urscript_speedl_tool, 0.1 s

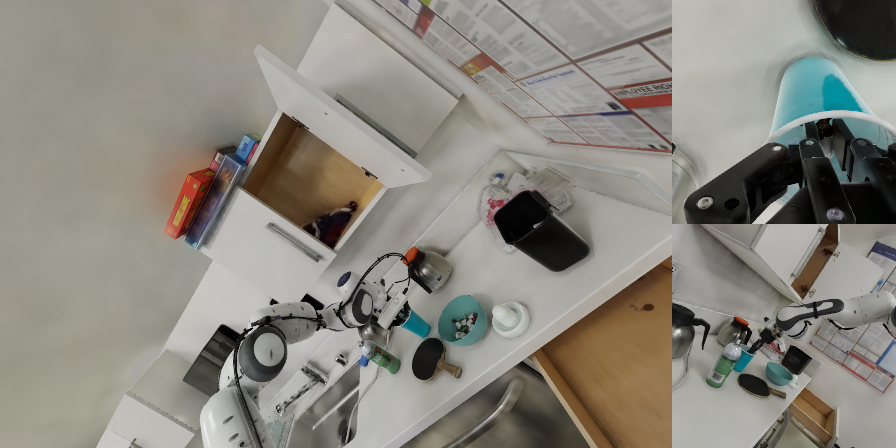R -277 545 999, -5 96 27, -99 0 -16, 17. Camera 637, -13 9 99, 57 82 0

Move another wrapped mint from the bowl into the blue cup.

speedl(in_tool([0.004, 0.004, 0.000, 0.00, 0.00, 0.00]), a=5)
rq_move(255)
